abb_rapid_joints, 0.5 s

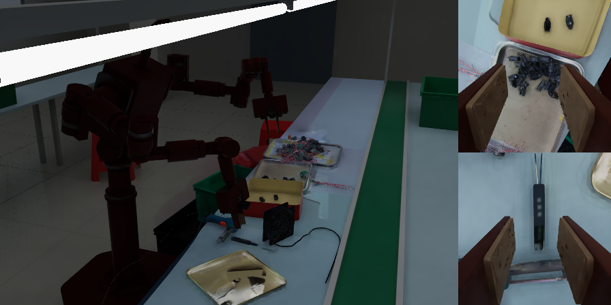R joints 6 68 12 -64 62 79 51, 561 -296 68, 24 -4 -97, -15 -99 0, 27. L joints -20 84 -28 -71 -72 96 9, 550 176 265, 23 -23 -94, -91 -38 -14, 33. Camera 1024 -1678 861, -32 88 -34, 94 34 0
T_ROB_R: MoveAbsJ [6.0,68.4,11.7,-64.1,62.5,78.7,50.9], vmax, fine, tool0;
T_ROB_R: g_MoveTo 26.8;
T_ROB_L: MoveAbsJ [-19.9,84.0,-27.5,-70.6,-71.7,96.2,9.1], vmax, fine, tool0;
T_ROB_L: g_MoveTo 33.0;

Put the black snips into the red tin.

T_ROB_R: MoveAbsJ [0.7,70.1,11.8,-57.0,59.9,72.0,46.6], vmax, fine, tool0;
T_ROB_R: g_MoveTo 27.0;
T_ROB_L: g_MoveTo 33.4;
